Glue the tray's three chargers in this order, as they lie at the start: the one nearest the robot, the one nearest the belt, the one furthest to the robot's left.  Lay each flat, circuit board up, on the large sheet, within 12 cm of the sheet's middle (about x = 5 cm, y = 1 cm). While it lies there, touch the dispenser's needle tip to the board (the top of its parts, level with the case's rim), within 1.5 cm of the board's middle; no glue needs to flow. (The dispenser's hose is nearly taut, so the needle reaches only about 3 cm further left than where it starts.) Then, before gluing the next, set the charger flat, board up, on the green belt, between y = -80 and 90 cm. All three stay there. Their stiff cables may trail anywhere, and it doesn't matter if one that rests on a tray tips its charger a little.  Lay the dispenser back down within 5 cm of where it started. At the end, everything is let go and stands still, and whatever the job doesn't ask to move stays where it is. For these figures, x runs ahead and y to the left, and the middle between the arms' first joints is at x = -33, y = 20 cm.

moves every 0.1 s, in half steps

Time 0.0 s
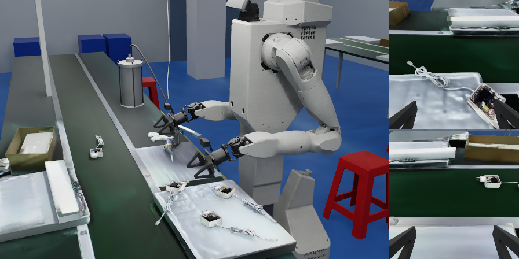C520 R449683752413537468466500594089e601674799 L494685637412537470467499594089e642673696

R502502507503494499500 L509500499499504497500
R507502509503488497500 L516502497500510496500
R510506525508476495500 L531502497497518490500
R516510536512468492500 L546506492497524484500
R518512543515464493500 L560508495496532482500
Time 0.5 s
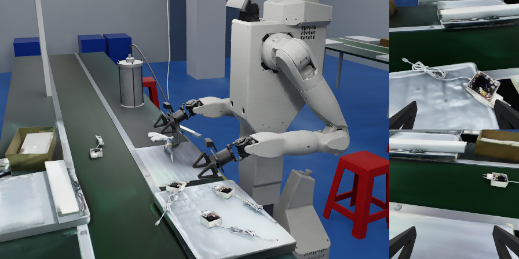C520 R450684756419541458453498588089e598672811 L499685638411542480479501598089e648670689

R514508531513472494500 L538504495496520488500
R515510527511472493500 L544508495495522485500
R514510520509476493500 L529506502500516489500
R517514530511474493500 L544502497499526487500
R514512526509478493500 L531502490497516490500
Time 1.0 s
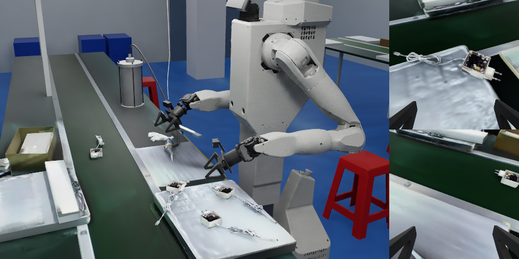C520 R453685765434550443432493573089e590665834 L509686637414551498500504600089e659662672

R514514531512472492500 L546508496497524486500
R512510524508476495500 L530504499498518489500
R518516537512468492500 L544504497497524486500
R522518551517458489500 L560506495496532482500
R525522558520448486500e427416616 L573506493496540477500
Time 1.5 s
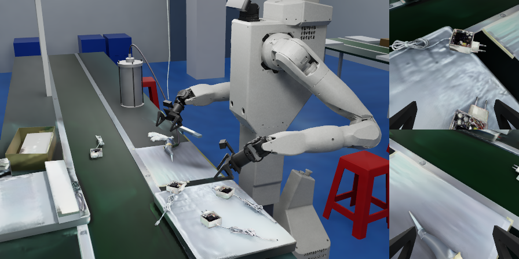C520 R456688772454559434415492553089e581655852 L521688637423562515523504597089e668652656

R523520569524444488500e417408614 L576510492494542476500
R527522572525440486500e411404606 L572508497495542479500e527436429
R529524577525436484500e406400597 L572510497493540478500e520446446
R527524576525436484500e403406583 L556508493496528483500
R526526574525436484500e401410570 L544508497499522487500
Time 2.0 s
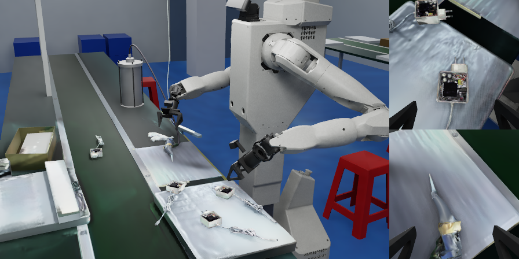C520 R461691783482570430402495520089e568641868 L536688637441573534552503586089e674638641

R519536552519454488500e424440544 L529506496497516490500e501496498
R512546530514470492500e447470521 L517502494498510493500e497518520
R505530508506488496500 L500498496
R501508496 L496498499
R504502495 L497500497
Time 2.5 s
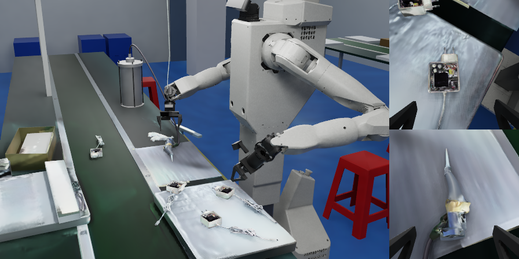C520 R463697790501577436400500498089e557634873 L541689638448577538559499581089e674639641

R504500495 L498500495
R504500495 L498500495
R503500497 L498500495
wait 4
R499518487 L487516500499498502500
R494536476 L477534500
R487554465501502503489 L463554503500494500495e465552519
R478562466503502503489 L455560500497494501495e457560524
R480556467501502503491 L454552502499494502494
